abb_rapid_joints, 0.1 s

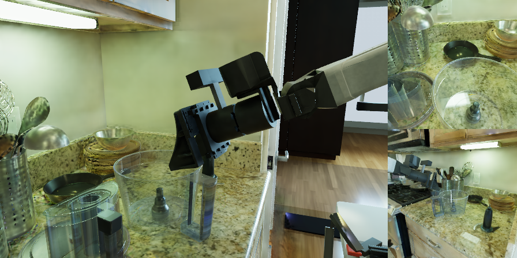R joints 11 87 62 1 18 6, 452 43 185, 91 -13 -38, -13 -99 2, 64. Camera 233 528 378, 37 -90 -24, -93 -38 0
MoveAbsJ [11.5,86.7,61.7,1.2,17.9,6.0], vmax, fine, tool0;
g_MoveTo 63.6;

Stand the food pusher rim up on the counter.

MoveAbsJ [16.6,86.9,60.9,5.3,23.7,8.7], vmax, fine, tool0;
g_MoveTo 63.0;
